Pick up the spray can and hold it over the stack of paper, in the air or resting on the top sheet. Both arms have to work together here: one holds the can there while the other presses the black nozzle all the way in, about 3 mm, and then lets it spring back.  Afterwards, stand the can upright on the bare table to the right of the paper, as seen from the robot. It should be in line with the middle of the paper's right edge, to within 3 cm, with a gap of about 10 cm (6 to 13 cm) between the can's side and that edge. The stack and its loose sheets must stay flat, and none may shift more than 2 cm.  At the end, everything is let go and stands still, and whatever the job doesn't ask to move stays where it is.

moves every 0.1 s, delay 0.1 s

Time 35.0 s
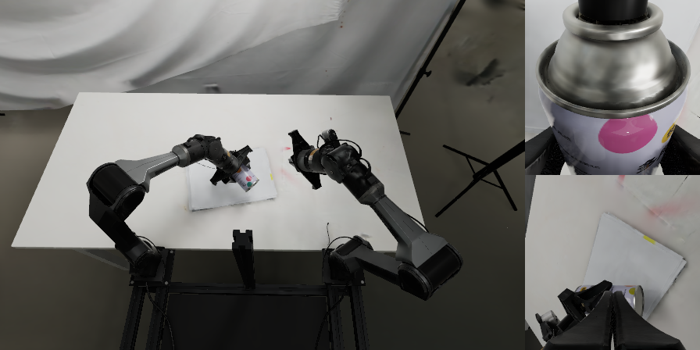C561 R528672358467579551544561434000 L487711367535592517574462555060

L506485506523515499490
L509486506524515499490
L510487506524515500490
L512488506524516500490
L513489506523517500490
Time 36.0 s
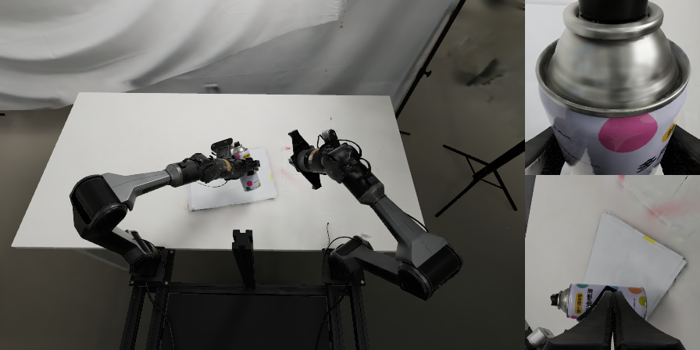C561 R528672358467579551544561434000 L493704367547577544587451492060

L516493504523518500490
L516494504523517500490
L516494504523517499490
L515496504522517499490
L515499503521518499490
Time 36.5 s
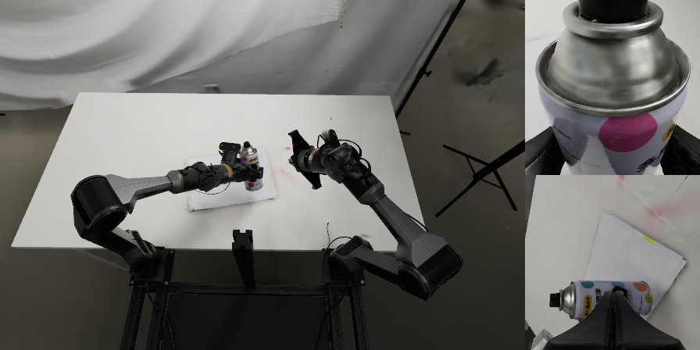C561 R528672358467579551544561434000 L498702368556565551583461459060

L516501501520519500490
L515501500521519500490
L513502501521518500490
L511503500521518499490
L509505500521518499490
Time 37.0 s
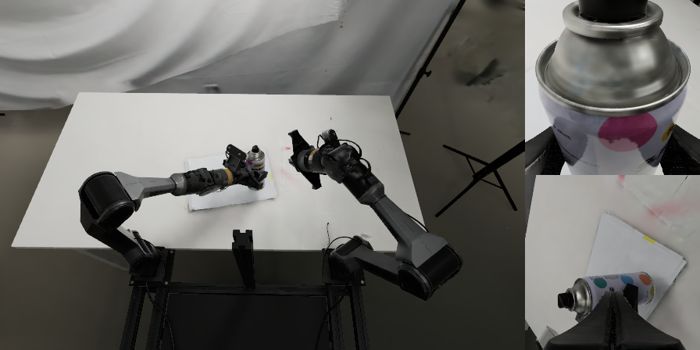C561 R528672358467579551544561434000 L502704368567555551570478432060

L507505500521519499490
L506504500520518498490
L506503499518517497490
R487503505498499498500 L506512498512512496490
R474505510496498497500 L505521497507507495490
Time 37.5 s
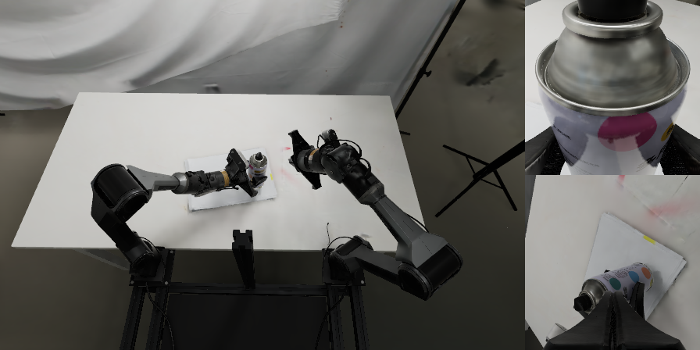C561 R527672358467579551544561434000 L504707368577544546552498415060

R464508514493496494500 L503522497503503496490
R463512516490495491500 L502517499502501496490
R469513513490494491500 L502509501501500495490
R472512511490494491500 L502502501501500495490
R474513510490494491500 L501498500501500495490
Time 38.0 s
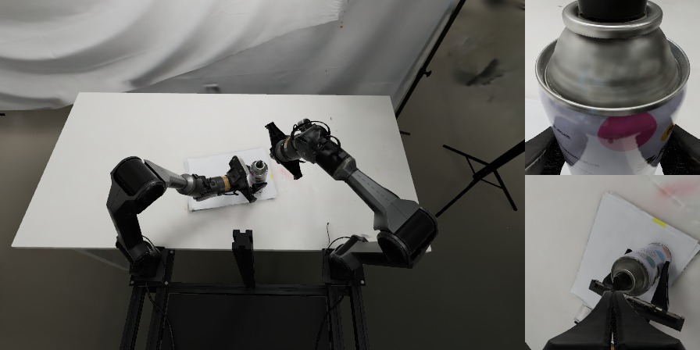C561 R513674363470586541551551431000 L504715368579543543548501412060

R476513508491494492500 L501497500501500495490
R480512506492495493500 L501497500501500495490
R486514503494496494500 L501497500501500495490
R491515501495496495500 L501497500501500496490
R495516500495497496500 L501497500501500497490
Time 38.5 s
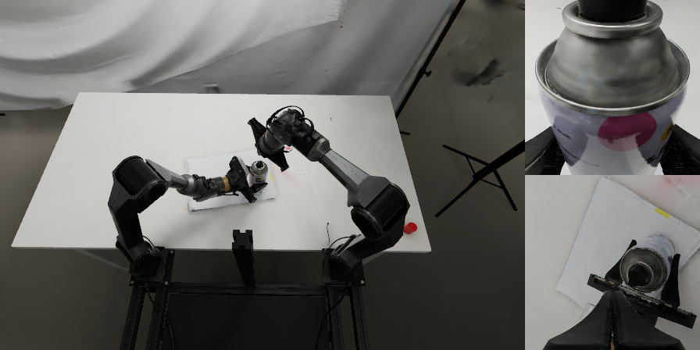C561 R505677367475592531559539430000 L505715367580542543547501412060

R496515500496497496500 L501498500
R496514500496497497500
R497513501497497497500
R497513501497498497500
R497511500497498497500
